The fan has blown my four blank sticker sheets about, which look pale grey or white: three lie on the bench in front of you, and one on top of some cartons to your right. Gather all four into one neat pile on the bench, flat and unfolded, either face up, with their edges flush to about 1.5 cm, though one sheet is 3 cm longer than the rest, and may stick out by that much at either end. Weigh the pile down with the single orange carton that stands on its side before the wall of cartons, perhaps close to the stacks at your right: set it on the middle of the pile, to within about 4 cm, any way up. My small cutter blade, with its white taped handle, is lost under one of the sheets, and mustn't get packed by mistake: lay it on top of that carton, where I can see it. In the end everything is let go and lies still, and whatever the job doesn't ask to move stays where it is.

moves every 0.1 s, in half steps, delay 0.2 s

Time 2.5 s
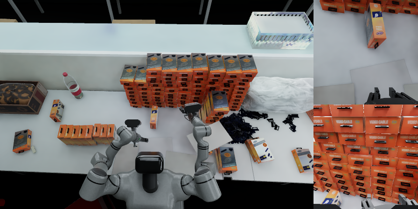C558 R542776414488559580599501514066e554761308 L471809364523595520596481481027e419758316

L547532466478502504500
L549534463478502504500
L549530463482502501500
L549532465492502499500e516490511
L549538463e507494507
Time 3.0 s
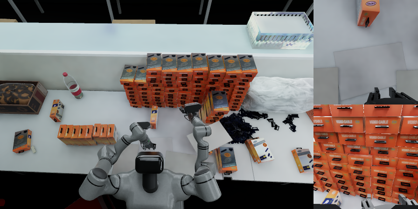C558 R542776414488559580599501514066e554761308 L484818353520598499597480484027e427754322

L531524479
L526522484
L532530476
L537534469e511494506
L534530474e506488513
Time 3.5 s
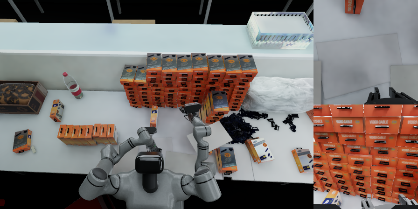C558 R542776414488559580599501514066e554761308 L493825347520598497597479484027e430754323

L524524486
L520524486
L516514489
L512512490e501484520
L513514492e500478524
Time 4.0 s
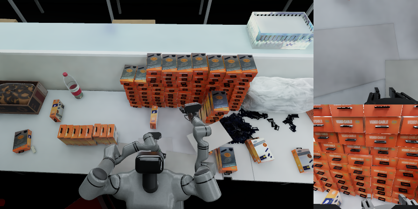C558 R542776414488559580599501514066e554761308 L500832341521598497597479484027e433753323

L508510499
L506510501
L505512495
L509510492e503482520
L509510492e504476526
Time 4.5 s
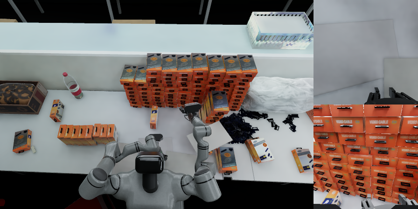C558 R542776414488559580599501514066e554761308 L502835340521598497597479484027e434751326

L507510503
L503508504
L504504497
Le504490510
Le502490510
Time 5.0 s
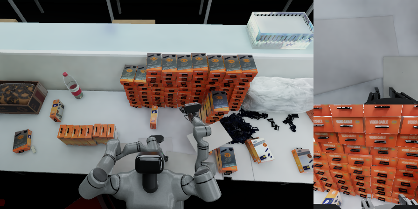C558 R542776414488559580599501514066e554761308 L503838338521598497597479484027e435749328

L499498506
L499500504
hold
hold
hold
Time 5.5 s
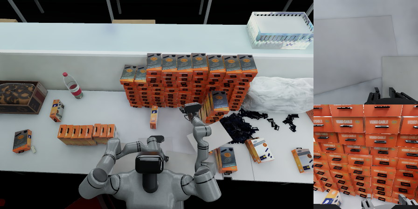C558 R542776414488559580599501514066e554761308 L504838338521598497596479484027e435748329

hold
hold
L504504501
L508508501
L510504496
L511504494e511482514
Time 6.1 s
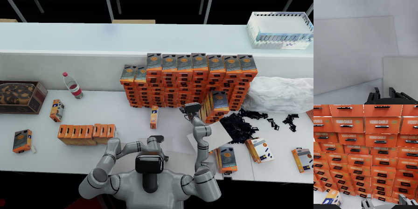C558 R542776414488559580599501514066e554761308 L504839339520598497597479485027e435747329

L511508496e515480516
L509504503
L508504501
L511508496498498500500
L509506494e514486510
